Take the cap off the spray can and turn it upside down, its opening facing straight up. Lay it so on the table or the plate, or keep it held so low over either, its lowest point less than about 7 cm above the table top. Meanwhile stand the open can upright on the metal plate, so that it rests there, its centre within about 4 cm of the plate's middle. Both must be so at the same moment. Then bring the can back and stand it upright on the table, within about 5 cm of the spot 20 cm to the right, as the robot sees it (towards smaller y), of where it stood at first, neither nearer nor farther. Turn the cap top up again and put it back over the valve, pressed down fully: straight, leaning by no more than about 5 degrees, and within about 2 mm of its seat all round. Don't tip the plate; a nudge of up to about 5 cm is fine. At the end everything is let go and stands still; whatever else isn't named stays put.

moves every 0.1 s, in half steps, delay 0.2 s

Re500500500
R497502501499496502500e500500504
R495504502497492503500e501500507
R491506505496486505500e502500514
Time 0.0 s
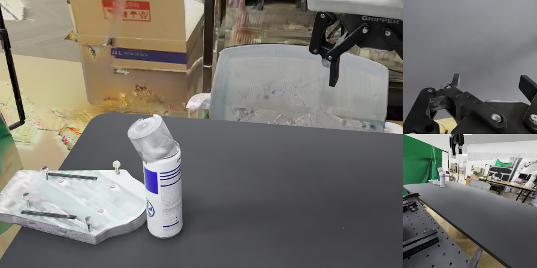C532 R557572391510599510411505545085e557471271

R486510507493482506500e504498521
R480512511491476509500e506498527
R476512515491470511500e508498536
R471512520490466513500e510500542
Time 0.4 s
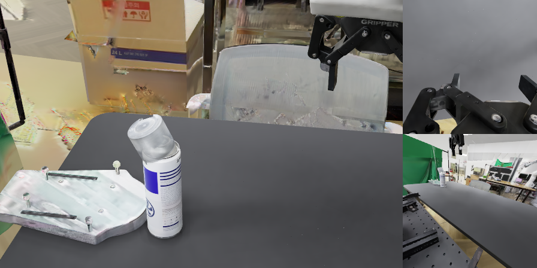C532 R557574391509599508408505539085e557471273

R468512523489462515500e511500549
R465514526487458519500e513500554
R460516526487454520500e514502558
R459516528488450523500e516504564
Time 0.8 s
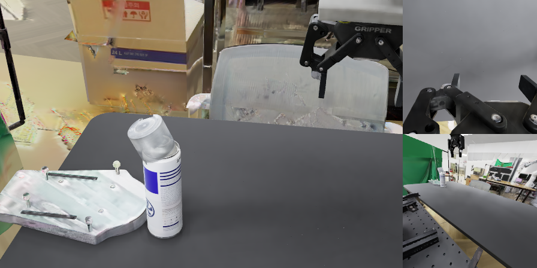C532 R553577393503600505403501523085e558471277

R457518529488448523500e517506566
R456518531489446526500e518508569
R455520533491444526500e519510572
R452520534493442530500e518512573
